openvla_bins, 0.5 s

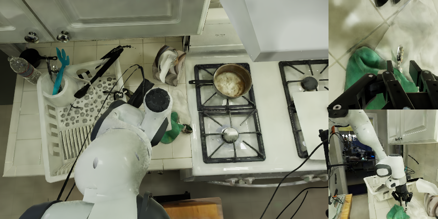R -22 8 954, -2 10 99, 56 -82 9, 32. Camera 975, 0 -28 -96

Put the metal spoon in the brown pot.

127 129 141 102 129 128 90
